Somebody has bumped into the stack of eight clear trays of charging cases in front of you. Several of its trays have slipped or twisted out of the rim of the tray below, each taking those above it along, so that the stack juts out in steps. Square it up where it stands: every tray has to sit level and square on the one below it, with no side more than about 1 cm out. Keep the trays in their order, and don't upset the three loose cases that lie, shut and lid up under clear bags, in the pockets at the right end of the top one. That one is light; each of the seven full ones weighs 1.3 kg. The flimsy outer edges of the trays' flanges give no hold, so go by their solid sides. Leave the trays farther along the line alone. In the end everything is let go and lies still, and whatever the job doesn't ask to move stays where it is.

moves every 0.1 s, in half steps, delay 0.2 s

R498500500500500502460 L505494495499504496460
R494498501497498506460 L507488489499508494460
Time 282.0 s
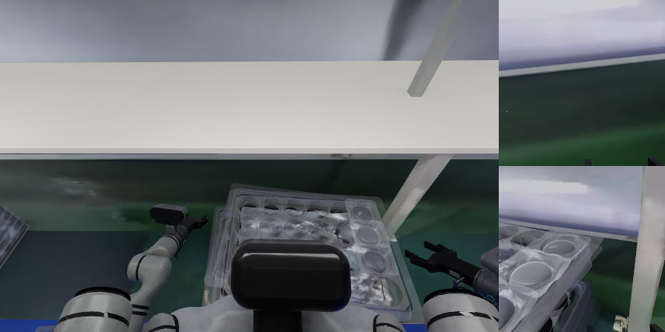C546 R611660324470558575593502536064e596640242 L448690372513559579599501483065e430650255

R490496501497496508460 L506482485497510494460
R490496503497496508467 L506482481497510492467
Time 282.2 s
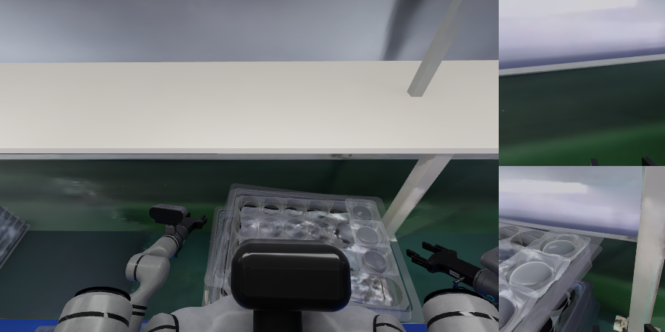C546 R610660324468558575593504536027e597639242 L450688370518560578598498479027e427649255

R490498503497496508479 L506484483497510492479e442474499
R490496503497496506494 L506484483497510492494e442470499
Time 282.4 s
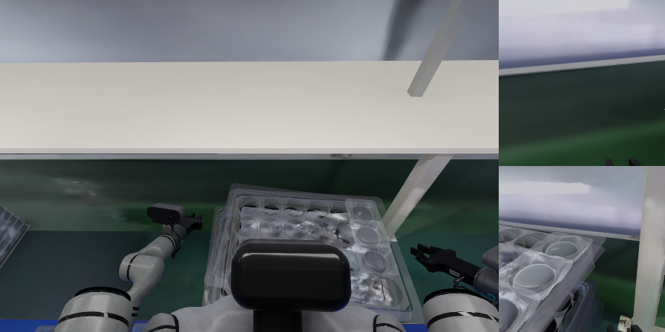C546 R609660324466558574593507537007e598639243 L451687369522560577597495476006e423647254

R490496501497496508500 L508482481497512494500
R490496501499496508500e513488494 L510480481497512492500
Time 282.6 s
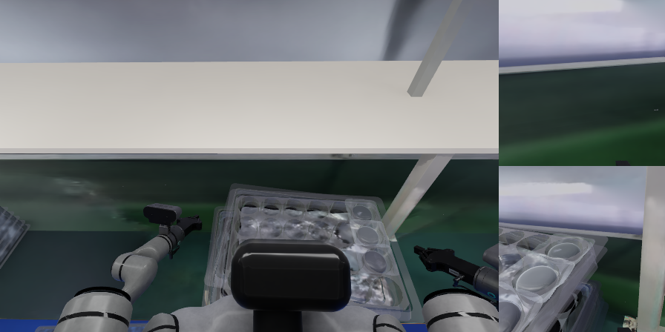C546 R608659324464559573592509538000e599639243 L451686367526560576596491474000e418644254

R490496503497496508500e511488491 L508480481497512492500
R496496500 L503486490499506496500
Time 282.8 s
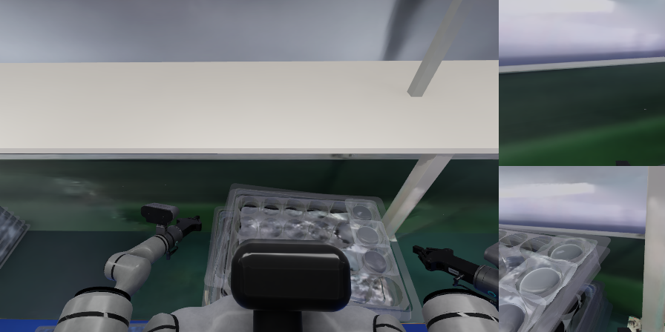C546 R607659324461558572591512540000e600638243 L453684365532560573594487469000e413642254

R496496501500498504500 L503486490499506494500
R492496501499498508500 L508484483497510492500
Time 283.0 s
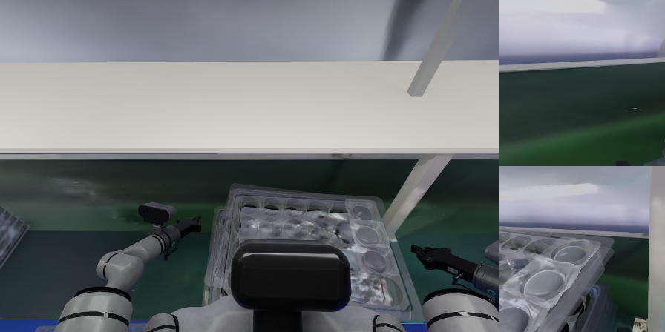C546 R607659324460558571591514540000e601637243 L454682364535560572593485467000e410639254

R490496501497496508500 L506482483495510491500
R490496503497496508500 L506484481495510491500
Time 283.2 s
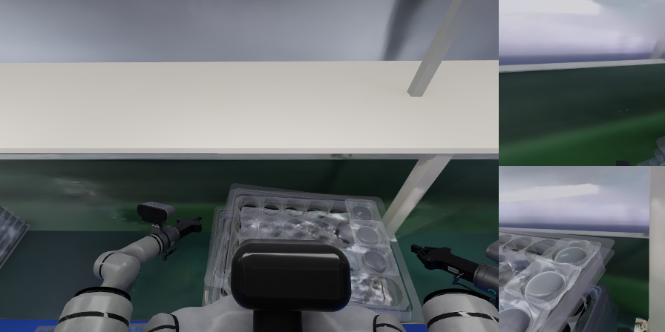C546 R606658324458557571590517540000e601636243 L455680362540559570591482463000e407637254

R492496503497496506500 L506486487499508494500
R492498501497496506500e511490495 L506486487497508492500
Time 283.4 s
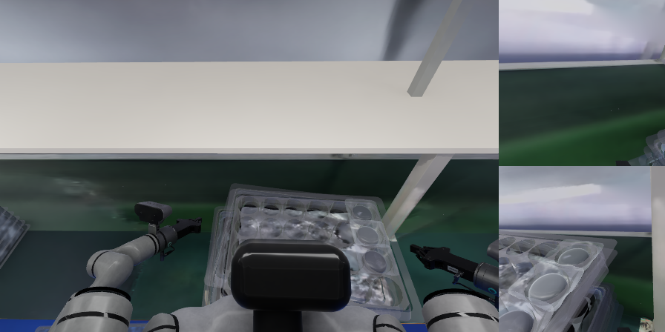C546 R605658324456557569589519541000e602636244 L457678360545559567589478460000e404635254

R490496501497496508500e511488493 L506484483495510491500
R492496501497498508500 L506482483497510492500
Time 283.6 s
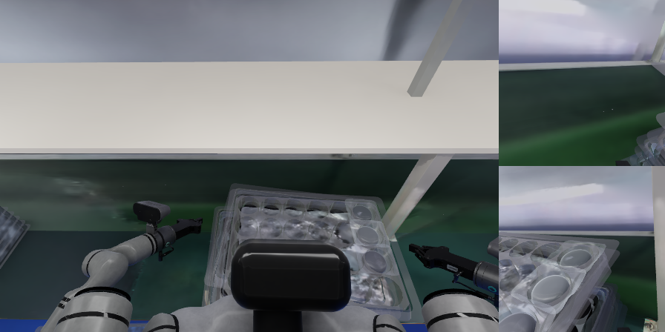C546 R604658325453556568588522543000e604635244 L458676358550558565586474457000e401632254

R492496501497498508500 L512480483497512490500
R492496501497498506500 L508488487497508492500
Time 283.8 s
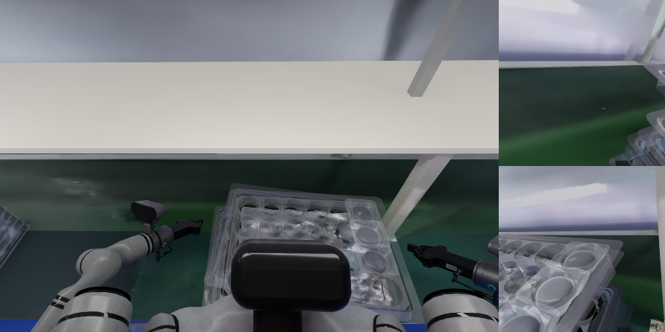C546 R603658325451556567587524543000e604634244 L459675357553557563584472454000e400630254

R492496501497496506500 L506486487497506494500
R490496503497496508500 L512484483495510491500
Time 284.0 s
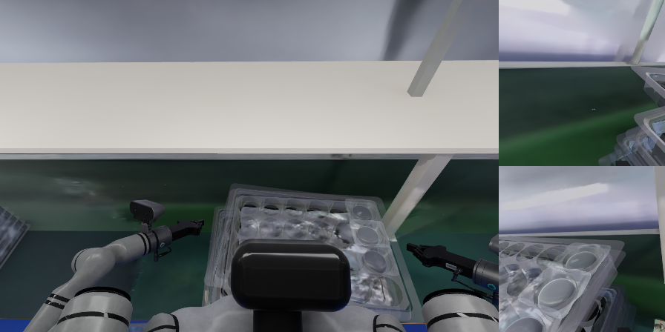C546 R603657325450556566586527543000e605634244 L460673355557555561582469452000e399629254

R490496503497496508500 L512482483495512489500
R490496501497496508500e510488497 L512482483497510490500
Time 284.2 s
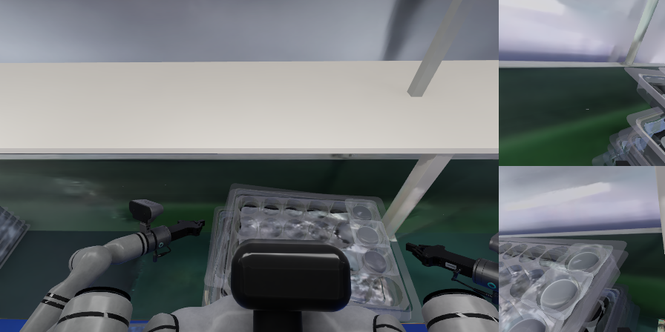C546 R602657325448555565585530544000e606633245 L461672353561555558579465449000e398628255

R492498501499498506500e509488493 L510486487497508494500
R496498501499498506500 L510488485497508494500
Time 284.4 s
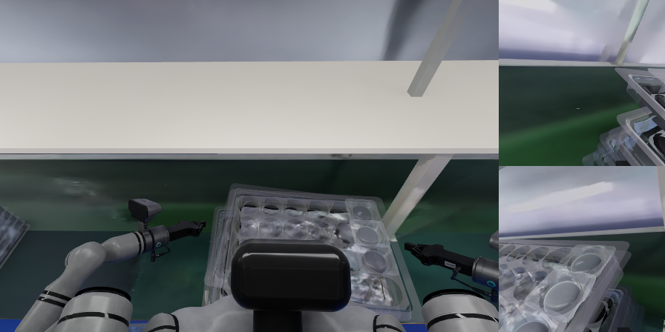C546 R600657325445554563583533545000e607632245 L463670351566553554575461446000e397627255

R492498501497498508500 L514482486497510492500
R490496501497496508500 L516482484495510489500
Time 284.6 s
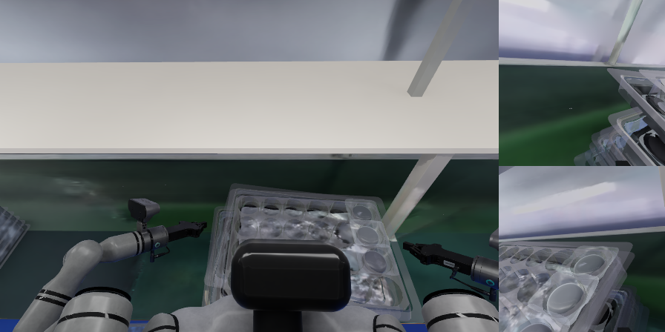C546 R600657325443553563582535545000e607632245 L464668350569551551572459444000e397627256

R488496501497496508500 L516480484497512490500
R492496501497496506500 L512486487499510492500
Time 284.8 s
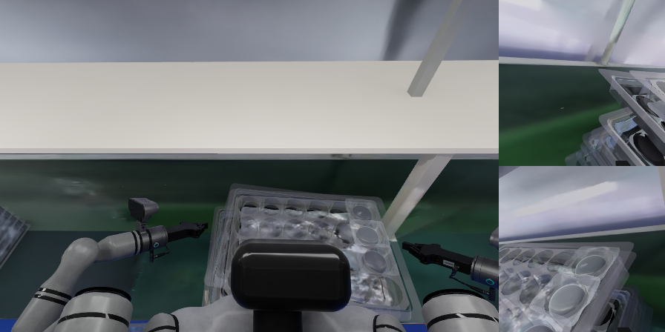C546 R599656325441552562581537545000e608631246 L465667348572550549569456443000e397627256

R492498501497496506500 L513486490497508492500
R490498501497496508500 L518484486497510492500
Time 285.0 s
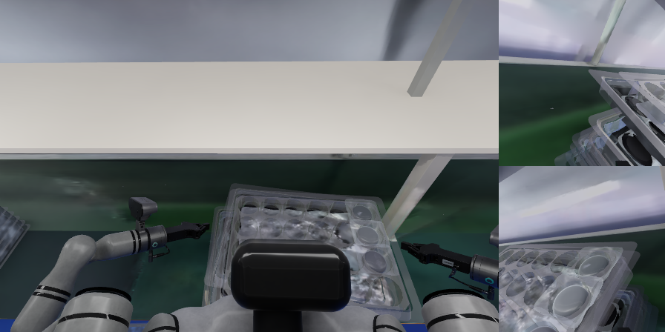C546 R598656325440552561580539546000e608631246 L466665347575548545566454440000e397627257

R488496501497496508500e508490497 L520482484497512490500
R490496503497498508500e509488495 L520482484497512490500
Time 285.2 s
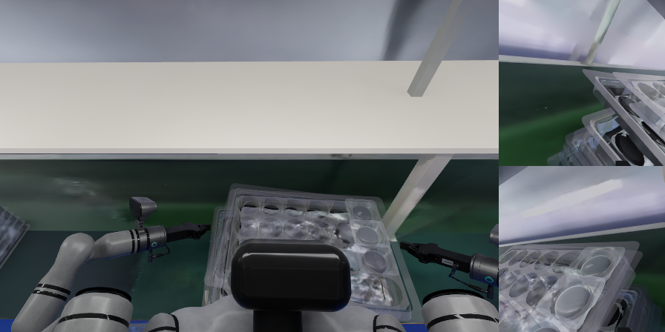C546 R597656325438551559578542546000e609630247 L468664345578546542562451439000e397627258

R496498501499500506500 L515484490497508492500
R494500499497498506500 L517486490497508492500
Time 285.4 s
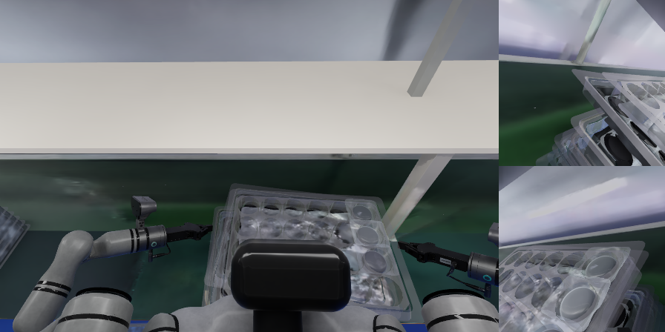C546 R596655325436550558576544547000e610630247 L470662343581544538558448437000e397627260

R490498501497496508500 L520486488497510492500
R490496503497496508500 L524484487497512490500
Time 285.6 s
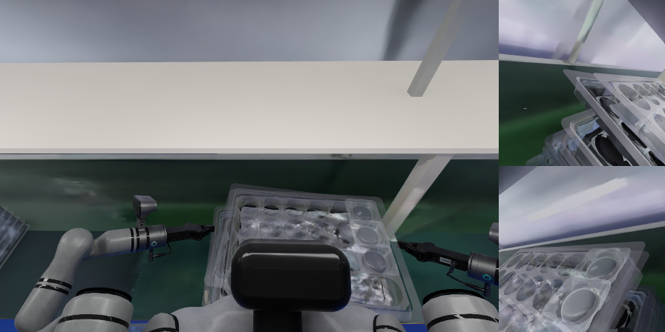C546 R596656325434549557575546547000e610629247 L472661342583542536555446436000e397627261

R490498501497496508500 L522486487497510490500
R494498499 L513492492499506494500
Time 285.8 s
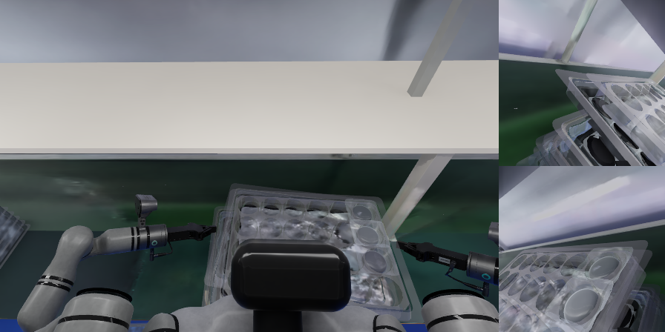C546 R595655326432548556573549547000e611629248 L474660341586540532550443435000e397628263

R494498501e505492495 L513492494499506496500
R492498501500498504500e507490495 L517492494499506494500
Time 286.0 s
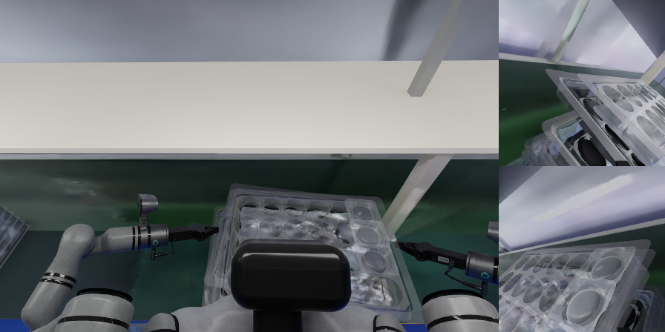C546 R594655325431547555572551547000e611629249 L475659340588538529547442434000e397628264

R496498500499498506500 L519490492499508494500
R496500500 L517492492497508494500
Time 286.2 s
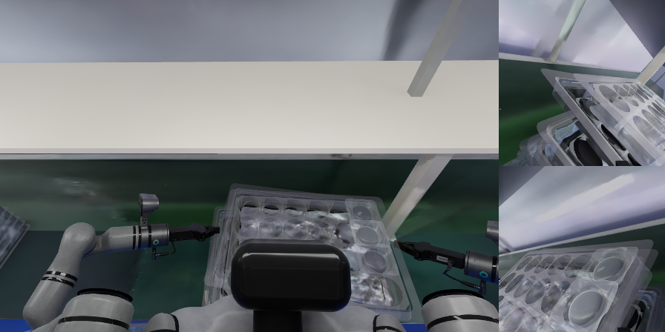C546 R593655326430546554571552548000e611628249 L477658340589536527545440433000e398629265

R494498501500498502500 L513494496499506496500
R494498501498498504500 L513496496499504496500
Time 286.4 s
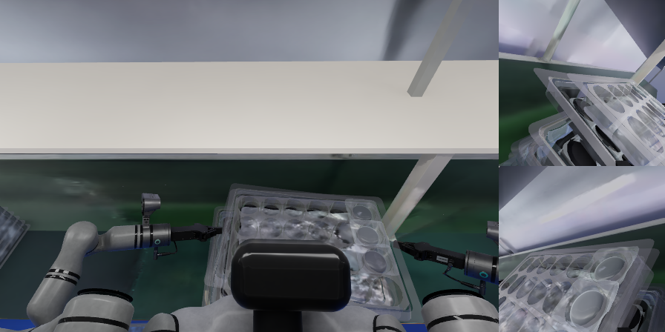C546 R593655326429545554570553548000e612628249 L478657339591535525542439433000e398629266

R494500499 L513494496499504494500
R496500500500498504500 L513494496499506494500
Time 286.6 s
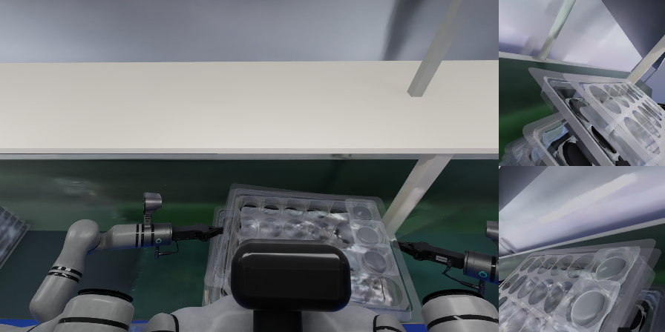C546 R592655326428545554569554548000e612628249 L479657338591534523540438433000e398630267

R496498500 L513496496499504496500
R496498501e507490495 L508496497
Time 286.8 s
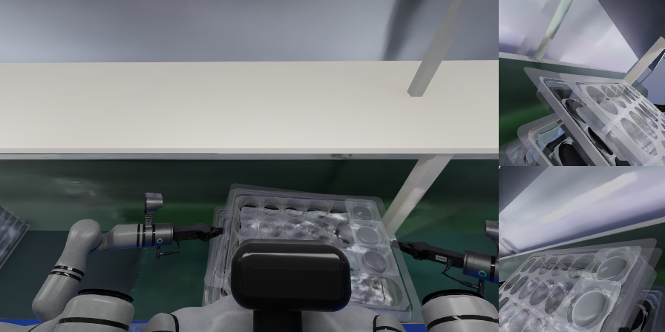C546 R592655326428544553569555548000e612628249 L480657338592532522538437432000e399630268

R494500501e505492493 L508498499
R494500499 L510498499
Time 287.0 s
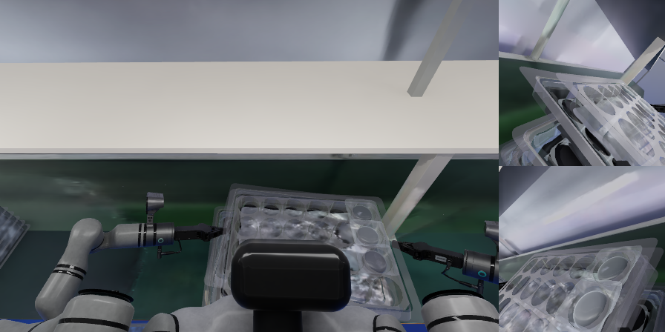C546 R591655326427543553568556548000e612627249 L481656338593531521537436432000e399630268

R490500499 L512500498
R490500501 L510500499
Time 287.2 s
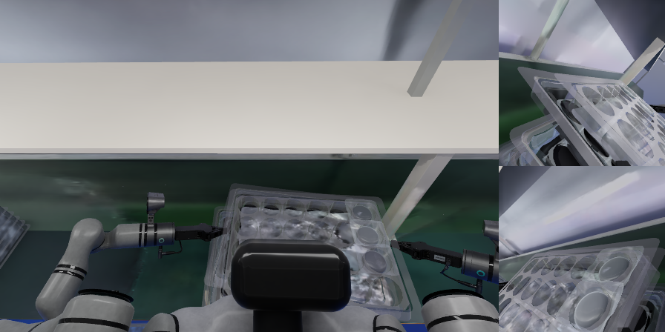C546 R591655326427544553568555548000e612627248 L482656338593531521537436432000e399631268

R490500501 L510502499
R492500499 L508500501
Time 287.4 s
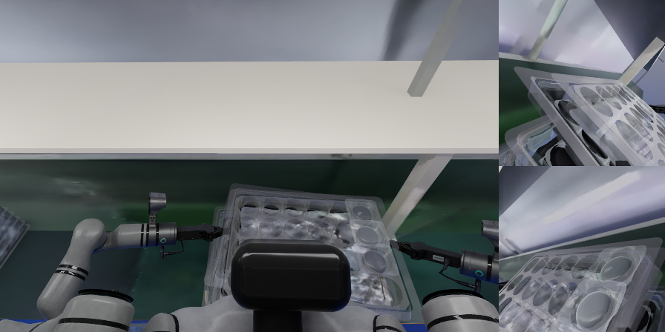C546 R590655326427544553568555548000e612628248 L483656338593531521537436432000e400631268

R492500497 L506498499
R492498497 L506498497
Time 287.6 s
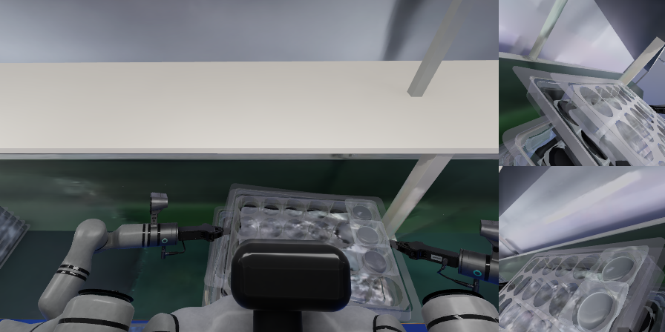C546 R589655326427544553568555548000e611628248 L484656337593531521537436432000e400631268

R490496497 L509498495
R486496496 L509498491
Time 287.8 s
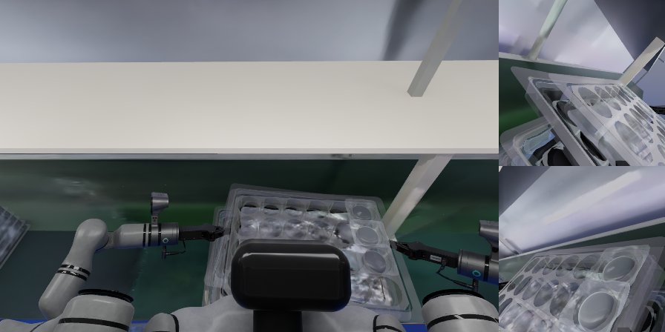C546 R589655326428544553569555547000e611628247 L484656338593531521537436432000e400631268

R486496496 L509496489
R489496495 L509496489
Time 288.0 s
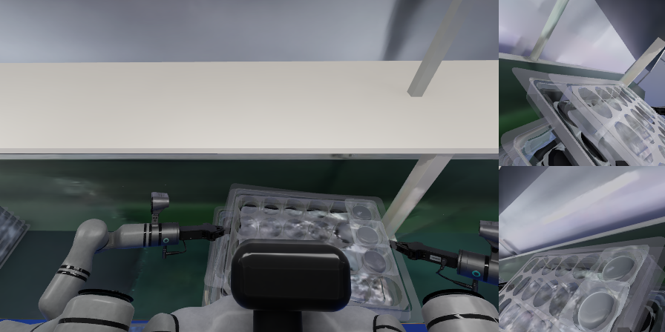C546 R589655326429545554569555547000e611628246 L484656338592532522538437433000e400631268

R489496495 L509496489
R489496495 L509496489
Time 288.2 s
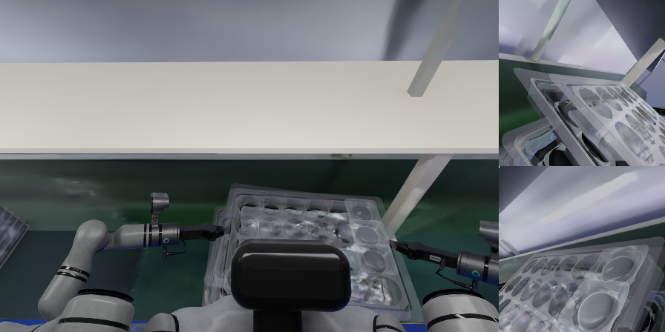C546 R589655326429545554570555547000e610628246 L484656338592532523538437433000e400631267

R489496495 L509496489
R489496495 L509498489
R489496495 L509496489
R489496495 L509496489
R489496495 L509496489
R486496498 L504496499
R484496502 L501494510
R483494506 L498492520
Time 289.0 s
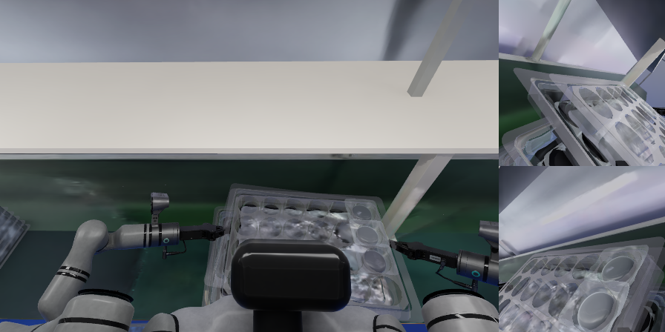C546 R589655326429545554570555547000e610628246 L484656338592532522538436433000e400631268

R483496508 L498492520
R485496510 L500494520
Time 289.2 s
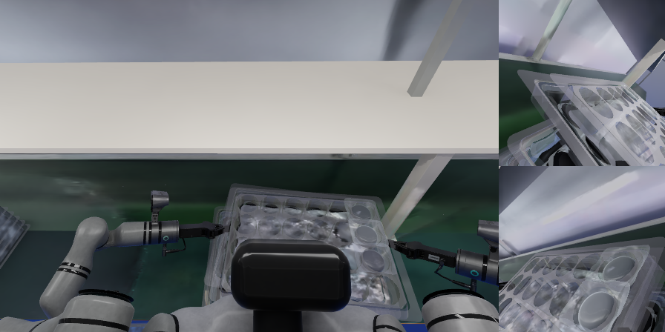C546 R588655327428544553569555547000e610629247 L483656341592532522538436433000e400631271

R487496508 L500494514
R487496506 L500494514
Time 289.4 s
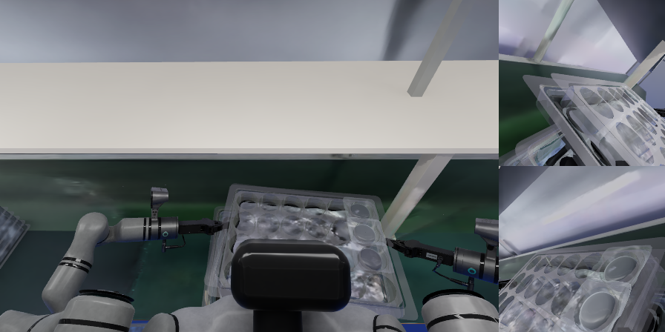C546 R587655328428544553569555547000e610629247 L482656343592532522538436433000e400631273

R485498506 L500494514
R485498506 L500494514
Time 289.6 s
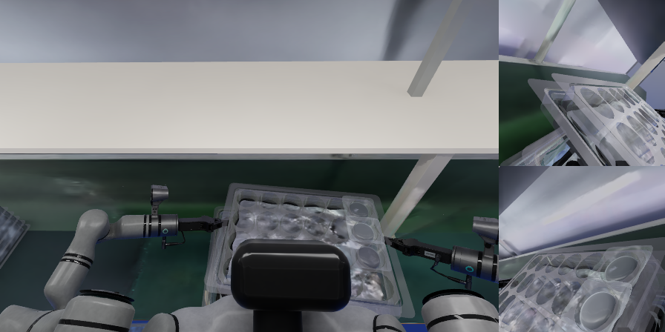C546 R586654328428544553569555547000e610629248 L482656345592532522538436433000e400631275

R487498504 L503494508
R490498503 L503494508
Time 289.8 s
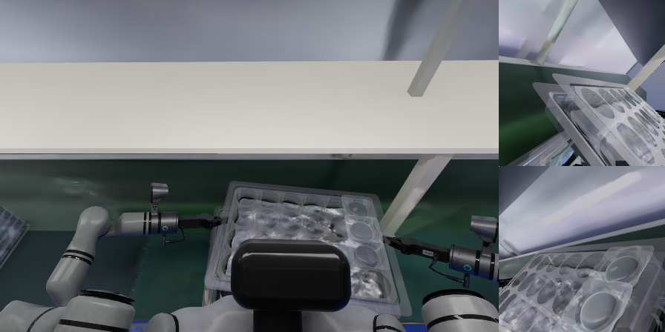C546 R586654329428544554569555547000e610630248 L481656347592532522538436433000e400630276

R487498504 L503494508
R487498504 L501492508
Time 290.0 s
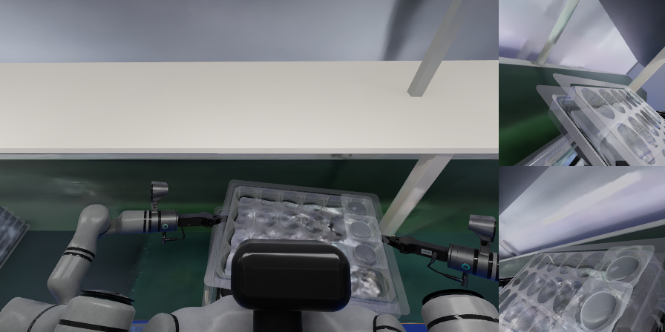C546 R585654330428544554569555547000e610630248 L481656348592532522538436433000e400630278

R488496502 L501492506
R490496503 L503494506
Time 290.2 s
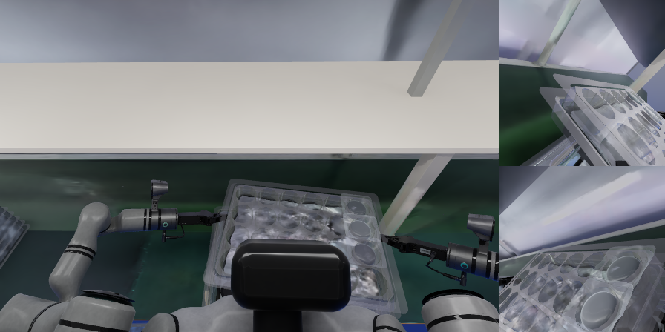C546 R585655330428544553569555547000e610630248 L481656349592532522538436433000e401630279

R490496503 L503494504
R490498503 L504494502
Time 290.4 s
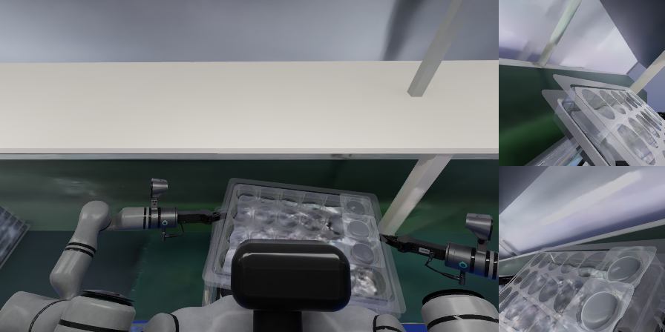C546 R584654330428544553569555547000e610630248 L480656350592532522538436433000e401630280

R490498503 L504494502
R490498503 L503494504
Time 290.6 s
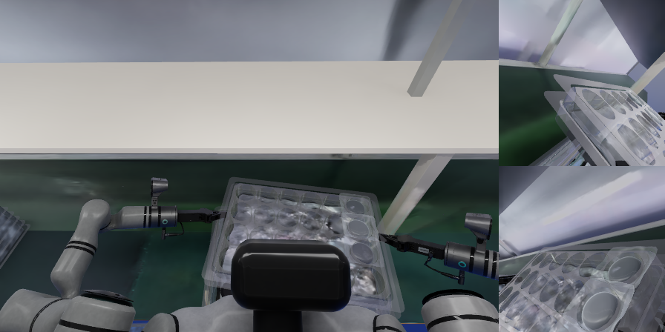C546 R584655331428544553569555547000e610630249 L480656351592532522538436433000e401630281

R490498503 L503494504
R492498501 L506494501
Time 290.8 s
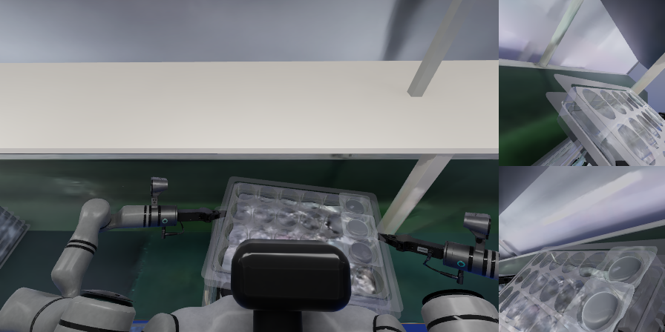C546 R584655331428544553569555547000e610630249 L480656352592532522538436433000e401630282

R494498499 L506494497
R496500500 L504496499
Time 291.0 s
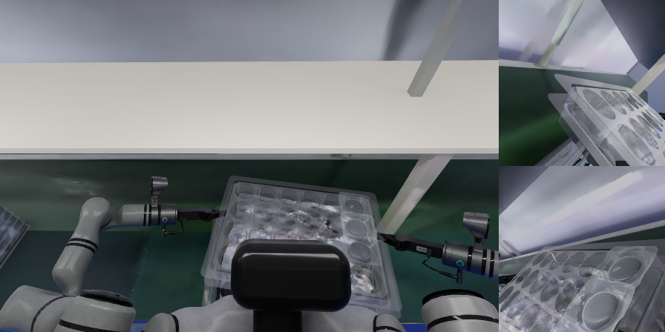C546 R584655331428544554569555547000e610630249 L480656352592532522538436433000e401629282

R498504500 L502500500
R500506500 L502500500
